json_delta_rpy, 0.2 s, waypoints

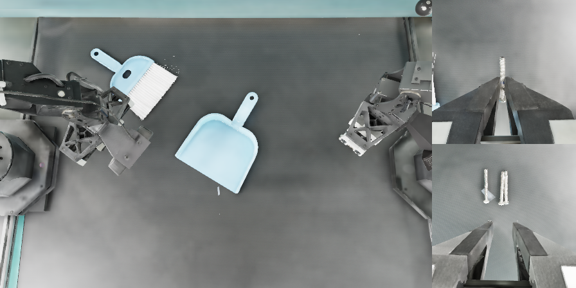R 63 -269 96, -1 0 -100, -74 67 0, 15. L 55 226 57, 1 -3 -100, -81 59 -2, 2. Camera -166 -7 806, 27 2 -96, 1 -100 -2

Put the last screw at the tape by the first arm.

{"left": {"position": {"x": 2.0, "y": 25.2, "z": -5.0}, "rotation": {"roll": -0.4, "pitch": -0.1, "yaw": 0.9}, "grip": 0.00}}
